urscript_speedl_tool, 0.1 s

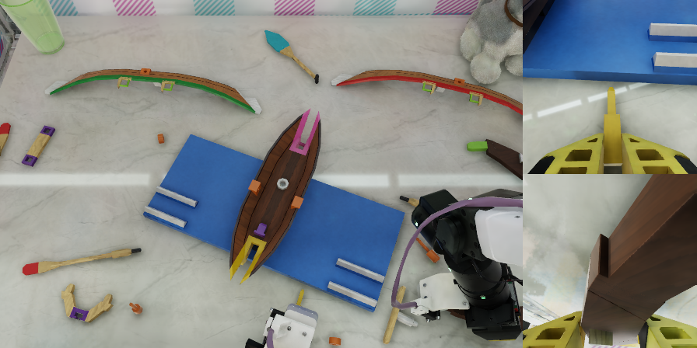R 334 694 123, 50 84 -23, 14 19 97, 32. L 31 702 116, 29 49 82, 94 1 -34, 10. Camera 714, -2 89 46, 100 2 0

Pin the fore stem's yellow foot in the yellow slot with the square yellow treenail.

speedl(in_tool([0.000, 0.000, 0.000, 0.00, 0.00, 0.00]), a=5) # right
rq_move(255) # right
speedl(in_tool([0.003, 0.009, 0.002, 0.00, 0.00, 0.00]), a=5) # left
rq_move(255) # left
